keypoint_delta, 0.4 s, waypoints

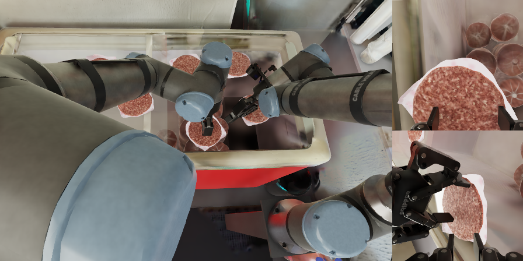R 165 688 307, -69 61 -39, 53 79 30, 26. L 83 736 301, 1 98 -18, -4 18 98, 71. Camera 722, 7 93 36, 100 -7 0

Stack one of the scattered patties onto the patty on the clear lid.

R500500500500500500500500500 L501498492500499497500501506
